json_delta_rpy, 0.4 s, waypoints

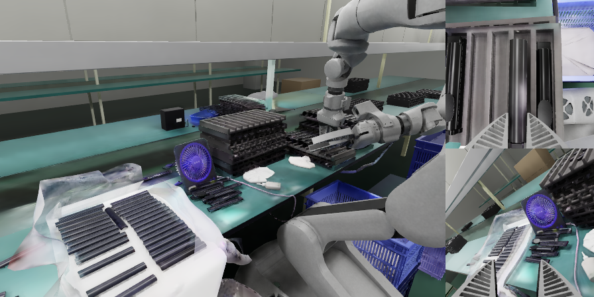R 324 55 201, 62 75 -24, 47 -60 -65, 53. L 448 -253 85, 10 -18 -98, -99 4 -11, 19. Camera -94 782 490, 71 -60 -36, -64 -77 0

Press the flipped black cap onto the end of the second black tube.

{"right": {"position": {"x": 0.4, "y": -0.2, "z": 0.6}, "rotation": {"roll": 0.0, "pitch": 0.0, "yaw": 0.1}, "grip": 0.45}, "left": {"position": {"x": -1.5, "y": -1.2, "z": -1.5}, "rotation": {"roll": -0.7, "pitch": 0.6, "yaw": 0.0}, "grip": 0.11}}
